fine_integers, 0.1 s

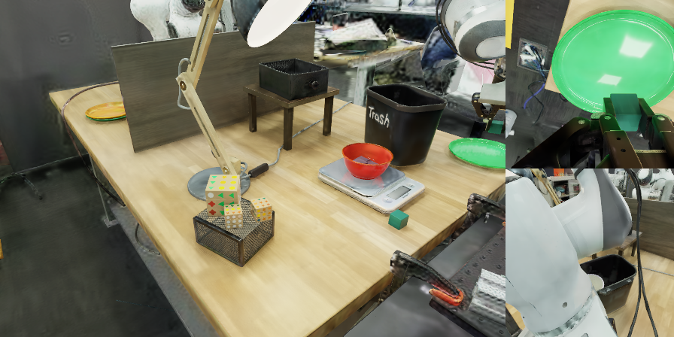R 283 -387 96, 11 -38 -92, 94 34 -2, 25. Camera 27 563 433, 70 -52 -49, -61 -79 -2
28320,-38699,9630,16030,22929,-3601,2539

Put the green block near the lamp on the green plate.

29087,-40636,6651,16170,22630,-3597,0
